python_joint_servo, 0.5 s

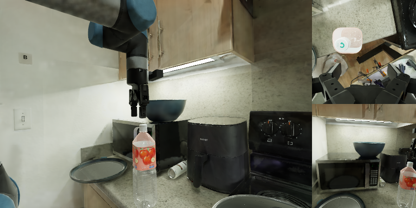R joints -198 -107 106 -89 -90 16, 390 16 344, -1 0 -100, -56 -83 1, 85. Camera -27 -307 381, 86 51 0, 51 -86 -2
arm.servo_j([-3.449, -1.860, 1.850, -1.546, -1.576, 0.284])
arm.gripper.move(0.085)

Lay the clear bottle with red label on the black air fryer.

arm.servo_j([-3.368, -1.723, 1.697, -1.546, -1.567, 0.262])
